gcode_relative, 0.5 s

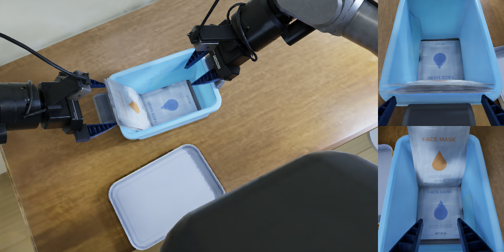R 425 -137 167, 8 71 -70, 99 -11 0, 40. L 447 68 157, -8 -78 -62, -99 11 0, 91. Camera 145 10 853, 24 -12 -96, -44 -90 0

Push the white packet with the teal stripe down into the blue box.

T1 G91 G1 X1.6 Y20.5 Z-19.0 A0.0 B0.0 C0.0 S39.6
T2 G91 G1 X-2.6 Y-23.5 Z-0.6 A0.0 B0.0 C0.0 S91.3
